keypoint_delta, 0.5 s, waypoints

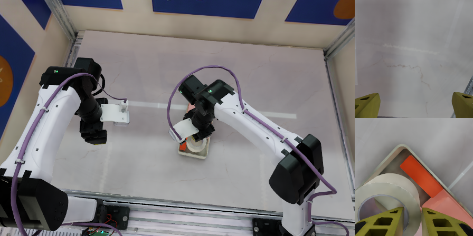R 64 717 239, -18 98 -12, -55 0 84, 15. L -225 644 237, 2 100 -6, 11 -6 -99, 71. Camera 802, 1 92 39, 100 -1 0

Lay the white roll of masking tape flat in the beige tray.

R500502498499502516516502491 L500500500501500495500500504
